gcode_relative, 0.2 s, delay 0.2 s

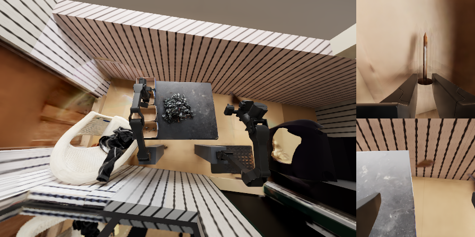R 353 -318 291, 78 -2 -63, -3 -100 0, 86. L 497 330 23, 6 0 -100, 98 -16 6, 11. Camera 117 91 904, 23 -4 -97, 0 -100 4

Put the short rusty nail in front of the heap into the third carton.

T2 G91 G1 X0.0 Y-0.2 Z-1.1 A0.0 B0.0 C0.0 S30.8
